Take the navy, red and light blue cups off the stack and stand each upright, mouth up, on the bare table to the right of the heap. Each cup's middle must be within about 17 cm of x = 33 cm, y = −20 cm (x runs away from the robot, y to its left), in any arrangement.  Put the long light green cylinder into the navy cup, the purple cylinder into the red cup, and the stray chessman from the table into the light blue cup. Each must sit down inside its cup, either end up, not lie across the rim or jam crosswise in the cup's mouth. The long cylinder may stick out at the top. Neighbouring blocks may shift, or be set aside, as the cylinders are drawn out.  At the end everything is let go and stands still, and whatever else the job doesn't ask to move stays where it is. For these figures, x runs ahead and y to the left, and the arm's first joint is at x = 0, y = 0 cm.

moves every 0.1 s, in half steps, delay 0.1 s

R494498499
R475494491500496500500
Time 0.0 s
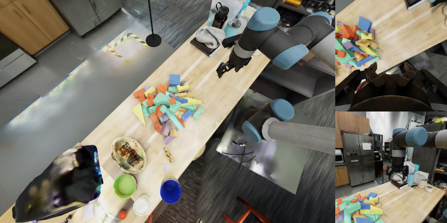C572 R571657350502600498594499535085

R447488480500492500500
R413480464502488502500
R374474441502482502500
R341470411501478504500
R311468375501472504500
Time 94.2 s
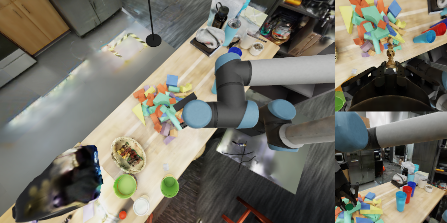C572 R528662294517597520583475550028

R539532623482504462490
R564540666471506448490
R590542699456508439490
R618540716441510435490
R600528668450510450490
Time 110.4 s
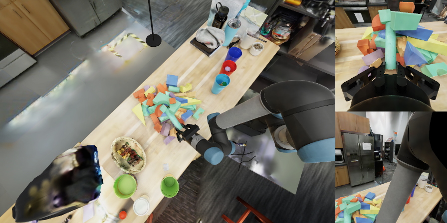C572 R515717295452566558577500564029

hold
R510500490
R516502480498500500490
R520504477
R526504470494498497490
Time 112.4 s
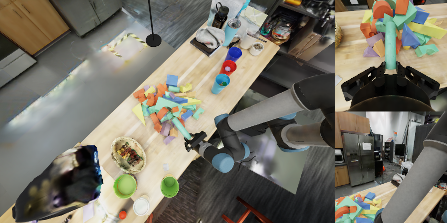C572 R528715279463581546577499563029

R513458482484498487490
R513454484482500487490
R511452484482500487490
R508460487486500489490
R506470491489500494490
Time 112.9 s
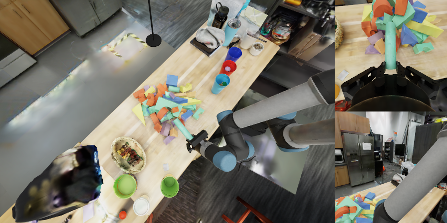C572 R530710277468586540577499564029

R503482494494498497490
R501488496
R500494498
R498496498
hold
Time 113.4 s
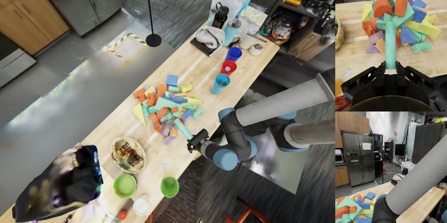C572 R531707276470588537577499564029

hold
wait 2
R506486511500500498490
R526456539505500493490
R556416575511500486490
R592382608516500478490
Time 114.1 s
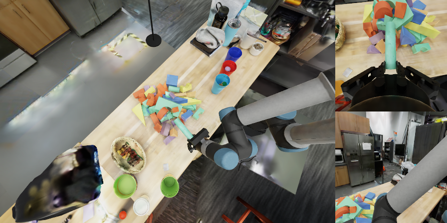C572 R532704278471588537577498564029

R623364628519498473490
R638370626519498471490
R626396604517498475490
R593432571511498482490
R561462543508500487490
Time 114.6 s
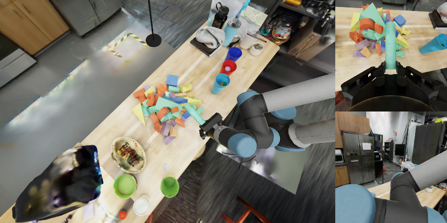C572 R548685295481587545575483564029

R535484522503500492490
R520496512
R511502506
R508504503
R506504501
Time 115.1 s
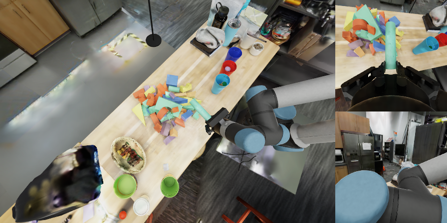C572 R552682298483587546574480564029

R504504501
hold
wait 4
R497498506502500498490
R494498521505500495490
R492494545509498485490
